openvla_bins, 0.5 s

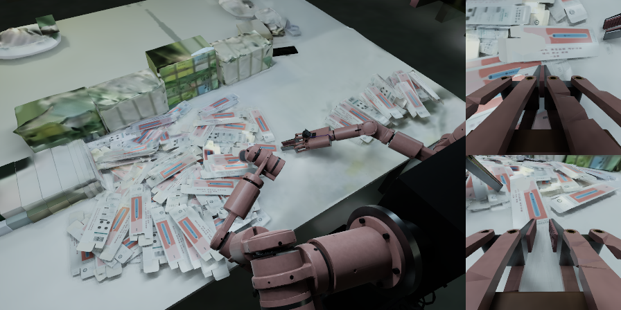R 220 -39 1262, -85 18 50, 21 -75 63, 20. L 70 20 1195, 3 8 100, 100 6 -4, 0. Camera 962, 0 -64 -77

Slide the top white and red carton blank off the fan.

151 125 131 128 128 128 62 128 128 128 128 128 128 0
